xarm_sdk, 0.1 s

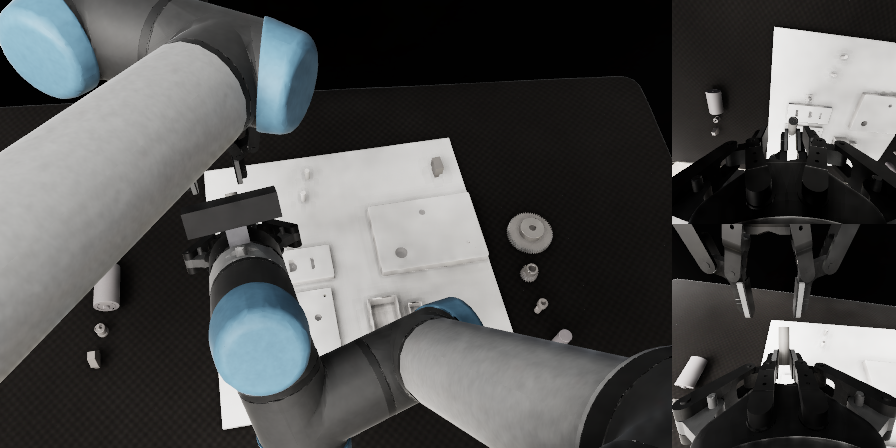R 514 105 128, 73 20 -65, 26 -96 0, 14. L 557 129 182, -22 -6 -97, 26 -96 0, 44. Camera 153 -8 760, 50 0 -87, -1 -100 0
right.set_servo_cartesian([514.1, 105.0, 128.5, 179.8, -49.2, 15.4])
right.set_gripper_position(138)
left.set_servo_cartesian([556.6, 129.2, 182.0, -179.7, 13.1, 15.4])
left.set_gripper_position(442)

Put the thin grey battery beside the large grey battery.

right.set_servo_cartesian([514.1, 104.9, 128.6, 179.8, -49.2, 15.5])
right.set_gripper_position(0)
left.set_servo_cartesian([556.0, 115.3, 189.4, -180.2, 11.1, 14.9])
left.set_gripper_position(443)
